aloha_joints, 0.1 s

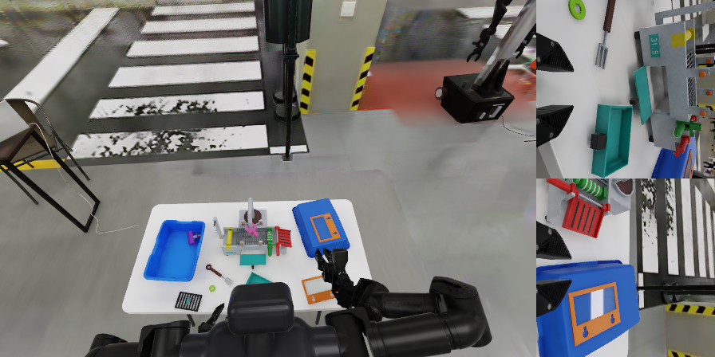R joints 9 -104 41 -148 -79 -26 -46, 377 -264 237, 83 10 -54, 8 -100 -6, 22. L joints -10 67 -96 -110 29 -34 50, 220 160 43, 83 -37 -41, -39 -92 2, 37. Camera -77 -35 1304, 64 -1 -77, -5 -100 -2
[-0.183, 1.168, -1.683, -1.923, 0.498, -0.600, 0.869, 0.35, 0.158, -1.822, 0.711, -2.581, -1.383, -0.446, -0.804, 0.21]

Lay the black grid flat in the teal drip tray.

[-0.190, 1.272, -1.690, -1.999, 0.572, -0.598, 0.841, 0.35, 0.158, -1.822, 0.711, -2.581, -1.383, -0.446, -0.804, 0.21]
